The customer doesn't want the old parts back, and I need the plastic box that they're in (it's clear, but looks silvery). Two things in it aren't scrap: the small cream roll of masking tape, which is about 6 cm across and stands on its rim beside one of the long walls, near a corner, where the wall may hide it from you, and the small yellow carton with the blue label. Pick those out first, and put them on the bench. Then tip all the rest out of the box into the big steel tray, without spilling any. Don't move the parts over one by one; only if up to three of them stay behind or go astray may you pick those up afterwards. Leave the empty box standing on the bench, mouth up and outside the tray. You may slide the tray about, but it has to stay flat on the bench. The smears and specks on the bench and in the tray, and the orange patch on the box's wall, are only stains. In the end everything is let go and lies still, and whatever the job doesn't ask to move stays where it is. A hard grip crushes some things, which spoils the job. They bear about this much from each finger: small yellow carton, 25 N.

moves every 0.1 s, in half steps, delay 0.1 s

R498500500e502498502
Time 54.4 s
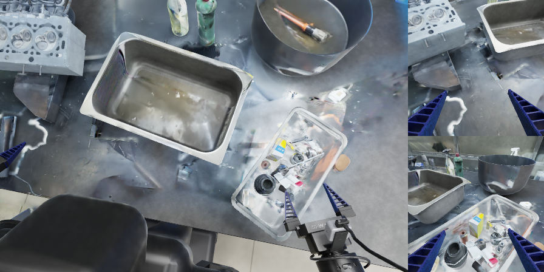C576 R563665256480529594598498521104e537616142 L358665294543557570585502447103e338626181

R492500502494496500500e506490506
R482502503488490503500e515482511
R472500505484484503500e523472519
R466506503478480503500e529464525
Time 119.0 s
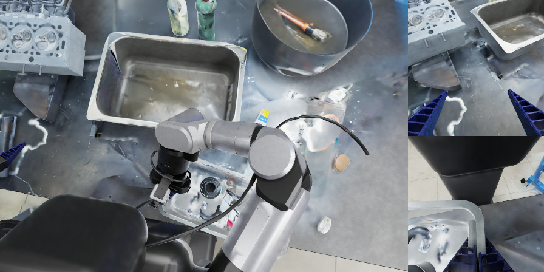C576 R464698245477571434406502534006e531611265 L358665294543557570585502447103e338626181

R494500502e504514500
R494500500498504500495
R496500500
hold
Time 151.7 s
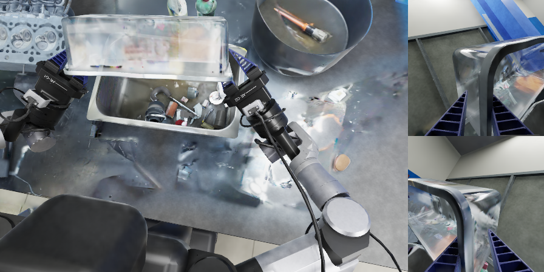C576 R507628333438449560579456543039e565629232 L422628337567449553574545450034e339621262

R494504498464502506490 L504504506464504500490
R494504496464502504490 L504504504464502500490
R494502496464500506490 L504504504464502500490
R494502496464500506490 L504502502464504500490
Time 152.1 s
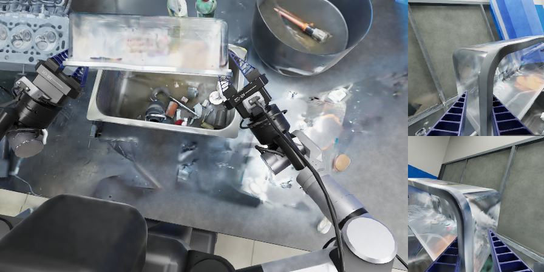C576 R507632333440466573580471552039e569620225 L422631339569467564573531439034e335613256

R494504496464500506490 L504502502464504500490
R496502494464500506490 L504502498464502500490
R496502494466502503490 L504502498464502500490
R494502492466502503490 L504500496466502499490
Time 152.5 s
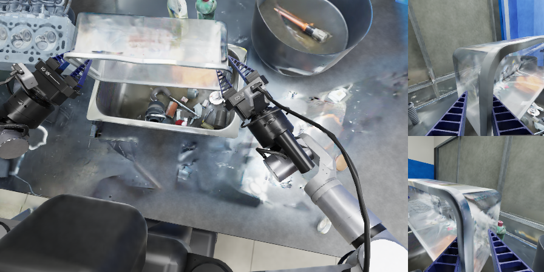C576 R507635332442486580581488557038e570612218 L422635339570487570571513431034e333607249

R494500490466500505490 L504502496466502499490
R493500488466500505490 L504502494466502499490
R493500488466502505490 L504500492466502501490
R491498488470500503490 L504500490464500502490
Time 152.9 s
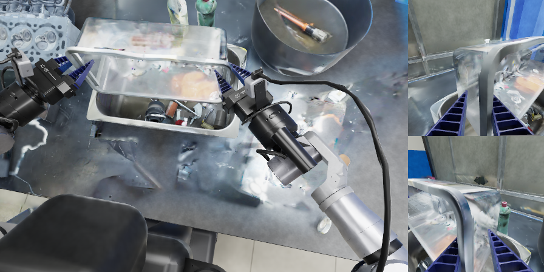C576 R506639330443508582582506557038e569606214 L422639338571508570570496429034e332602244

R494492492482500503490 L504494494482500499490
R492490492486498503490 L504496492480500497490
R494496490484500505490 L504496494486500499490
R491494488484498503490 L504494490482502499490
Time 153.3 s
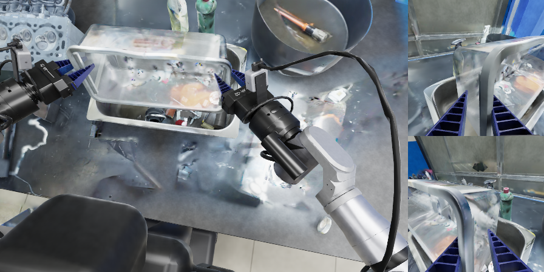C576 R506641328444520580583516554037e568601212 L422641336571522567571484431034e332601241

R491496488482498505490 L504492494486502499490
R491498482476498503490 L503494488480502497490
R489502476468500505490 L501498482470502497490
R489502470464498506490 L501496478466502497490
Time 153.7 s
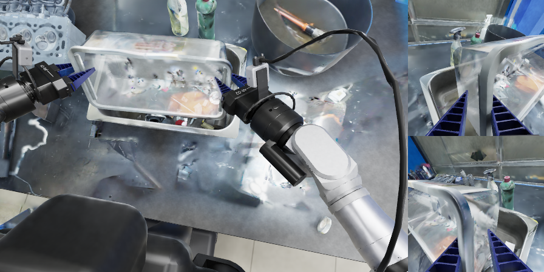C576 R506642326444532576583526550037e566595212 L422643334570534563571475435033e332600240

R491496480478498503490 L503492488480502499490
R491498482480498503490 L503494488482500499490
R489504474472500505490 L501500480474500499490
R491500478476500505490 L503494486480500499490
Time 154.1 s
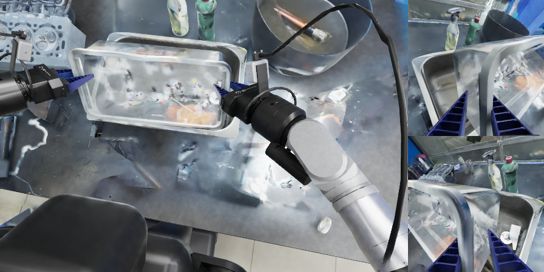C576 R505644321443545569582537543037e562588213 L421645329570547554571464440033e332600240

R491498478478500503490 L503492486482500499490
R491502474474500505490 L503496480476500499490
R491502474476498505490 L503494482478500499490
R491500474478500505490 L505494480480500497490
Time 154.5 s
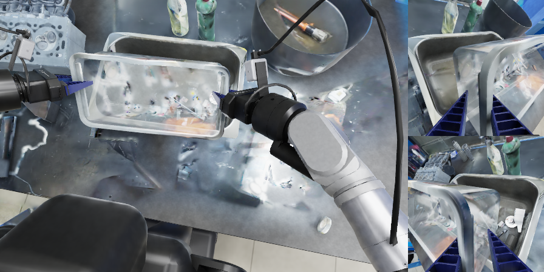C576 R505646316443555560582545536037e558583214 L420646325569557545572456446033e333600242

R491500472478500505490 L503496478478498497490
R491500470478500505490 L503494478478498499490
R491498478484500505490 L505492484486500497490
R491496480486500505490 L505494484488500497490
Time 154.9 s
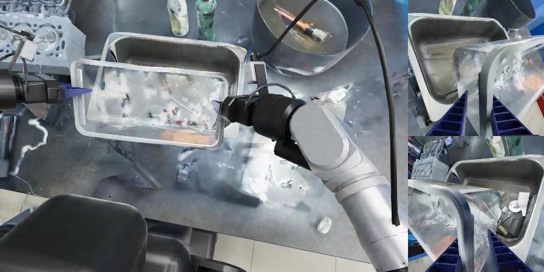C576 R504647311442563552581551529037e555579215 L420648320568564536573449454033e333600244

R491500474482500505490 L503496478484498497490
R491500472482502505490 L503496478484498497490
R491498472484502505490 L503494478484498497490
R491498476486500507490 L505492484488498497490
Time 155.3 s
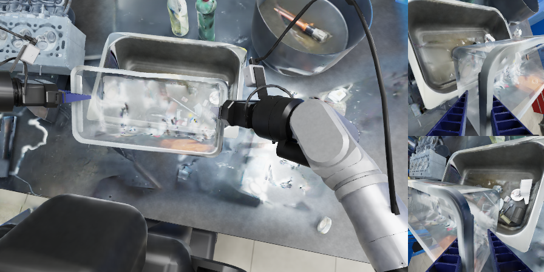C576 R504649305441568544580555522037e554577215 L419649315567569528573445460033e334599244

R489498476488500505490 L503494484490500496490
R489498474488500505490 L503494480490500496490
R489500470490500504490 L503496476490498498490
R489502468490500504490 L503496474492498498490
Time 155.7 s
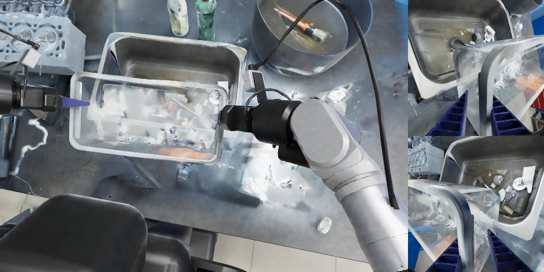C576 R503650300441571539580558517037e553576215 L418650310566571522574443464033e334599244

R489500468490500504490 L503496474492500496490
R489500470488502507490 L503496474490500496490
R489500470488502507490 L505498474490498496490
R491498478492500504490 L505496484494498496490
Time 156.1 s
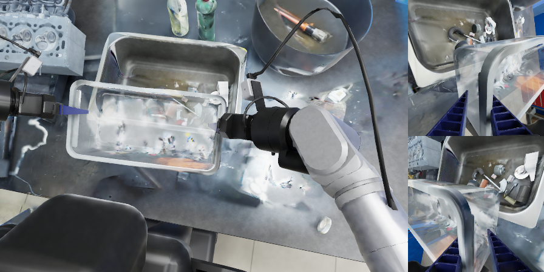C576 R502651295440573534579559513036e553575213 L418651304566574517574441468032e333599242

R489498478492500504490 L505494484494498496490
R489500472490500504490e510508490 L503496478492498496490
R489500468490500504490e509508488 L503498474490500496490
R489500470490500506490 L503498474490500496490
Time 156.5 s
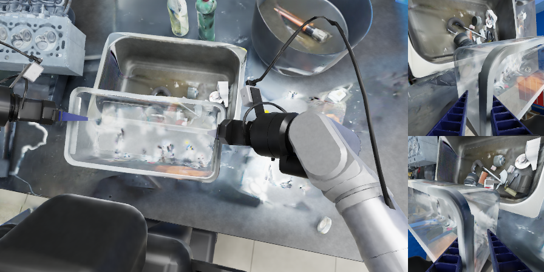C576 R502652290440574530579560509036e553576211 L417652300565575514575440471032e333599241

R489500470490500506490 L503500474490498496490
R489500470490502504490 L503500474490498496490
R487500469490502504490 L503500474490498496490
R489500472490500504490 L503500476492498496490
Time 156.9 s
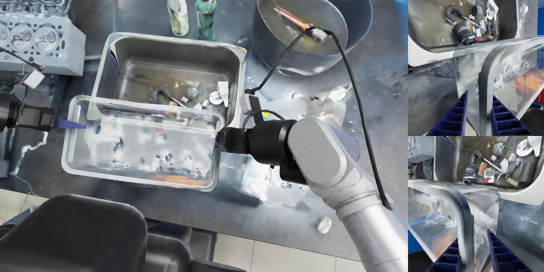C576 R501654284439575526579562505036e554576209 L416653294565576509575439474033e332599239

R489504474492500506490 L505504478492498496490
R489508474492500506490 L505508478492498498490
R489510472490500504490 L503510476490498498490
R487508473490500504490 L503510476490498496490
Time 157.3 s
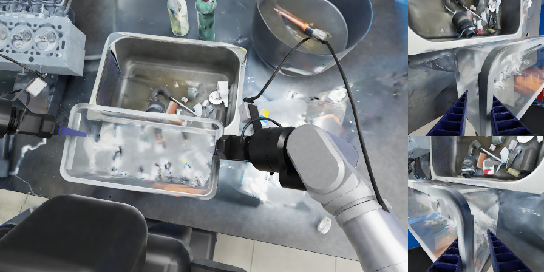C576 R500656279439576522578562502036e554576207 L416656289564577505576439477032e332599237

R487508473490502504490 L503510476490498496490
R489508472490502504490 L505510476492498496490
R489508472492500504490 L505510476492498496490
R489506476492500504490 L505506480492498496490
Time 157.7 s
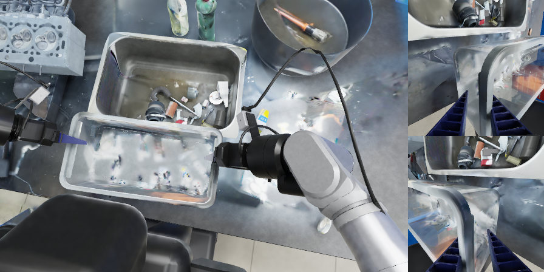C576 R500659274439577518578563498036e554576207 L415659284563577500576438481032e331600236

R489510482494500506490 L505510486494498496490
R489516484494502506490 L505518488494498496490
R489522484494502504490 L505522488494496496490
R489520486494502504490 L506522490494496496490
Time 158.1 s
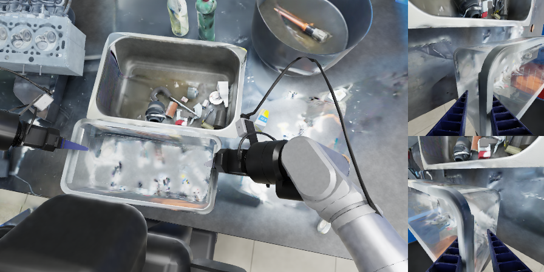C576 R499663270438577515577563495036e555577207 L414663281563577497576437483032e331600235

R489520486494500504490 L506520490494498496490
R489520486494500504490 L506520490494498498490
R491520486494500504490 L507522488
R491516488496502504490 L508518490
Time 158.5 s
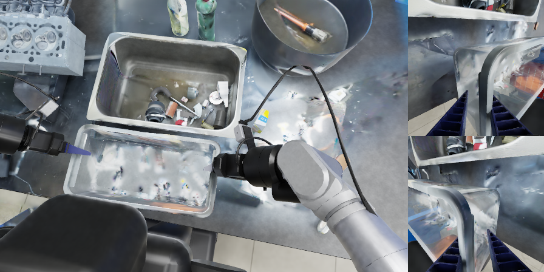C576 R499669268438577512577563493036e556578208 L414668279563578495577437485032e331600235

R490516492 L506518496
R490520496 L508520500498498496490
R492524498 L508524502496498496490
R492524498 L508524502
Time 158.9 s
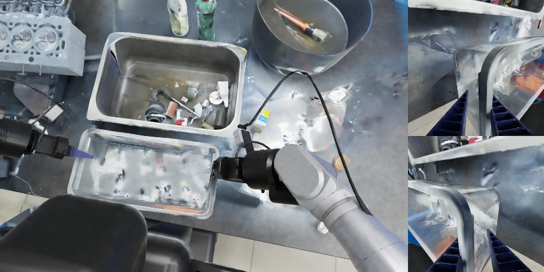C576 R499674266438577512577563492036e557580210 L414673277562578494577437485032e331600236

R490522498 L508524502498496496490
R490522498 L508524500498496496490
R492524498 L508524498
R492520498 L508522500
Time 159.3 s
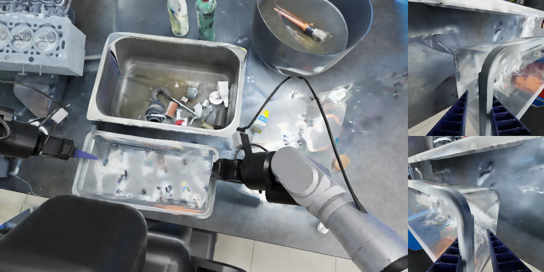C576 R499680266438577512577563492036e558582213 L414679277563578494577437485032e331601238

R492520498 L508522500
R492520500 L508524500
R492522500 L508524500
R492520500 L508522502
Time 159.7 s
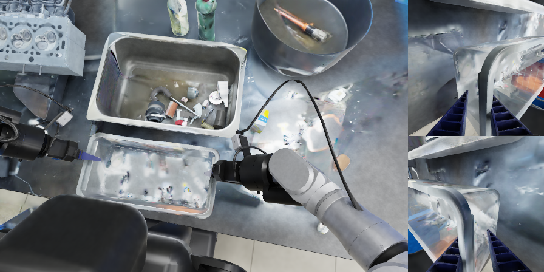C576 R499685266438577512577563492036e559584216 L414685277563578493576437485032e331602240

R490518500 L508520502
R490514502 L508518502
R492512502 L508516502
R492510502 L508514504
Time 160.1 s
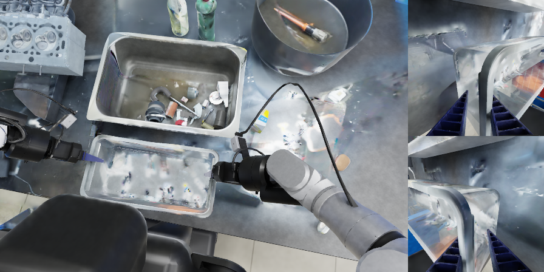C576 R499690266438577512577563492036e560586219 L414690277563578493576437485032e332603242

R490510500 L508512502
R490508500 L508510502
R492504502 L508506502
R492502502 L508506504
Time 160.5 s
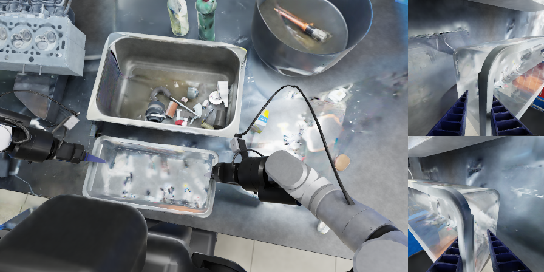C576 R499693266438577512577563492036e560588221 L414693277563578493576437485032e332603244

R492502502 L508506504
R490504502 L508506502
R490502502 L506504504
R492500502 L508504504
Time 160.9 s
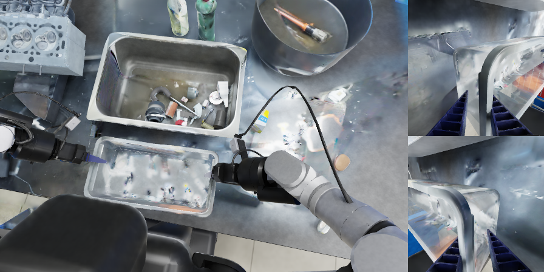C576 R499695266438577512577563492036e560589222 L414695277563578493576437485032e332604245

R492500502 L508504504
R492500502 L508502502
R490500502 L508502502
R492500502 L508502502
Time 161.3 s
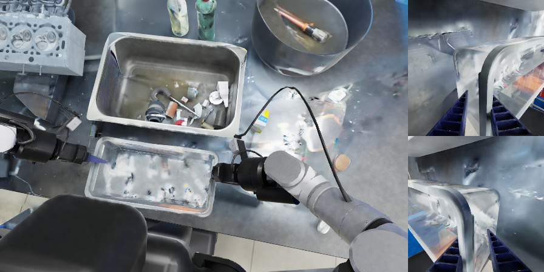C576 R499697266438577512577563492036e560590223 L414696277563578493576437485032e332604245

R492500500 L508502502
R492498502 L508502504
R492500502 L508502504
R492500502 L508504504
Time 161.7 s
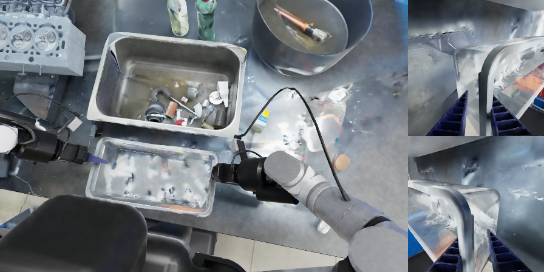C576 R499698266437577512577564492036e560590224 L414697277563578493576437486032e333605246

R492502500 L510504504
R494504500 L510502504
R494504498 L510500504
R494502496 L512498503
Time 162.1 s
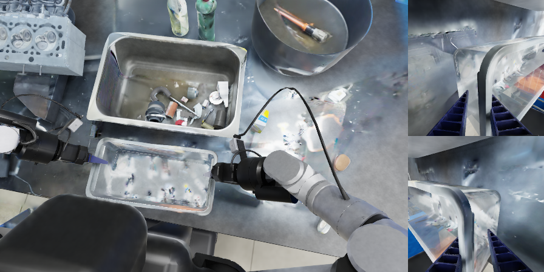C576 R498698266437577512576564492037e560591224 L413699277562578493577437486032e333605247

R494502496 L512496503
R496502496 L512496503
R496502496 L512496503
R494502496 L512496503
R494502496 L512496503
R500500500500500500490 L500500500500500500490
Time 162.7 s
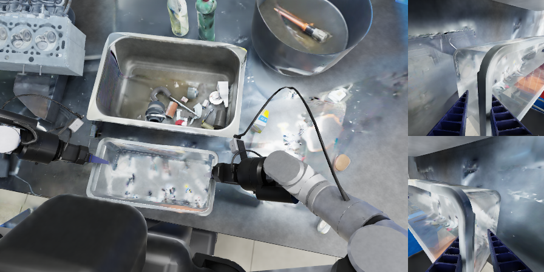C576 R499698266438577512577563494037e560591224 L414699277563577493576437486032e333605247

hold
hold
hold
R500500500500500500532 L500500500500500500537
R500500500500500500532 L500500500500500500537
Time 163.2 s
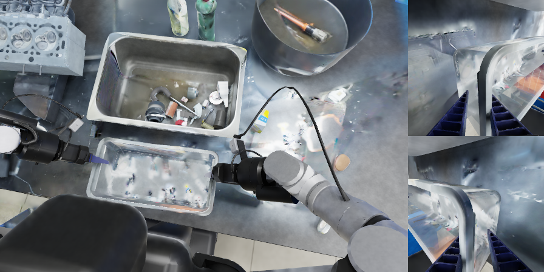C576 R499698266438577512577563494038e560591224 L414699277563577493576437486034e333605247

R498498500498502502528 L500500500500500500532
R496498502498502502508 L500500500500500500511
hold
hold
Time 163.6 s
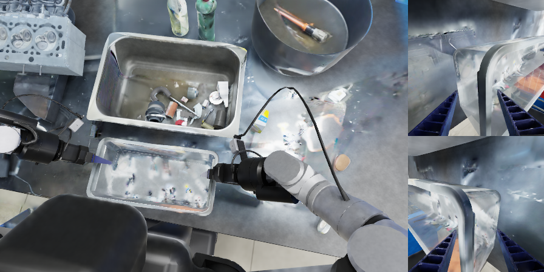C576 R499699266437577512577563494068e560591224 L414699277563577493576437486068e333605247

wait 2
R504488500 L496488502
R510476498 L492478502
R512472499 L490472504
R508480500 L492478502
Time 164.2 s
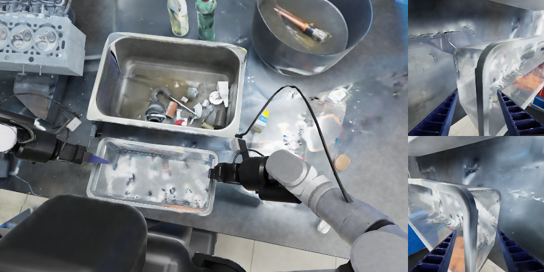C576 R500695266437577512577563494068e560589222 L413697277563577493576437486068e332604245

R508480500 L492476504
R510476498 L492474504
R510472500 L490472506
R510472500 L488470505
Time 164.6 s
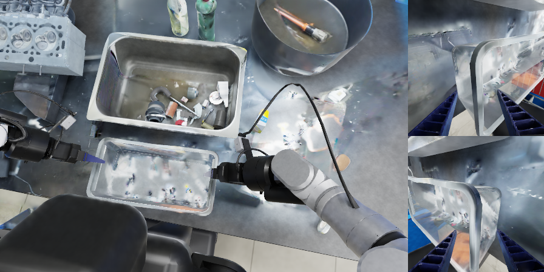C576 R502691265437577511577563493068e561588218 L411692277563577492576437486068e332603242

R512472499 L488470507
R512472499 L488472509
R508482502 L492482506
R508482502 L492480506
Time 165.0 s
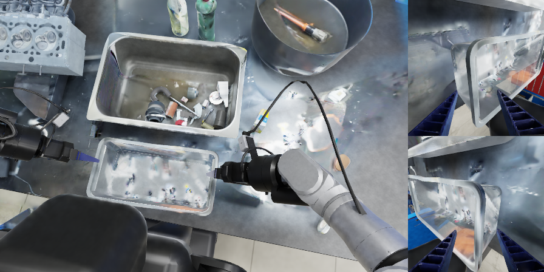C576 R504685265437577512577563494068e561586213 L409686277563577492576437485068e331602238

R510478500 L490474504
R512472499 L488470509
R510472500 L488472509
R510472500 L488472507
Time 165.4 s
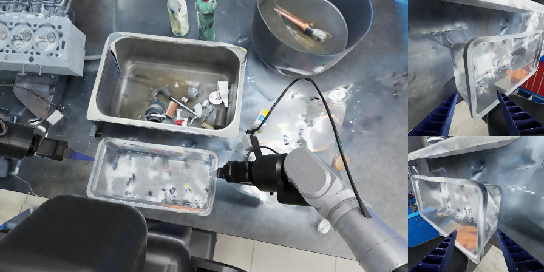C576 R506681265437577511577563494068e560585210 L408682277563577492576437486068e331601235

R512474499 L486470507
R508482502 L490480506
R504494502 L496492506
L498496504
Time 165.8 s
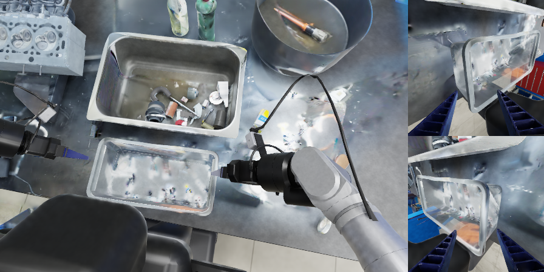C576 R507676265437577512577564494068e559583208 L406677278563577493576437485068e330600233

L498498504
L498498504
L498498504
hold
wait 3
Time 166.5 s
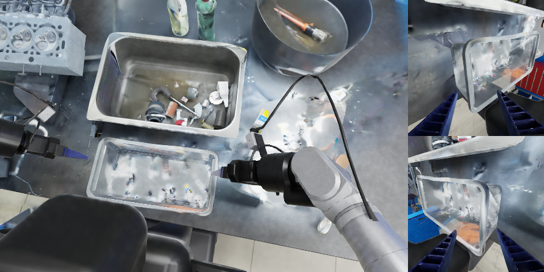C576 R507676265437577512577564493068e559583208 L406677278563577493576437486068e330600233

hold
hold
hold
hold
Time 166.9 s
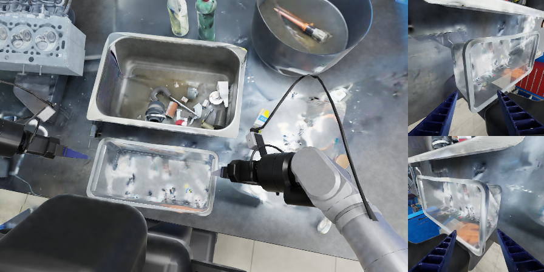C576 R507676265437577512577564493068e559583208 L406677278563577493576437486068e330600233

hold
hold
hold
hold
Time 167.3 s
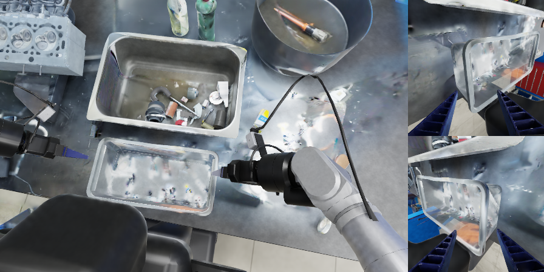C576 R507676265437577512577564493068e559583208 L406677278563577493576437486068e330600233

hold
hold
hold
hold
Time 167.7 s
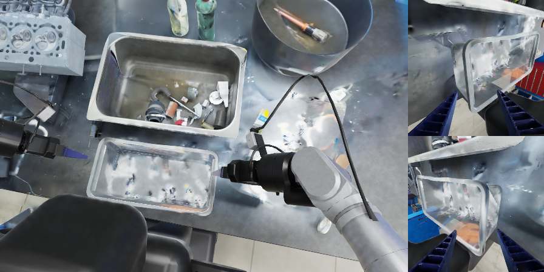C576 R507676265437577512577564493068e559583208 L406677278563577493576437486068e330600233

done
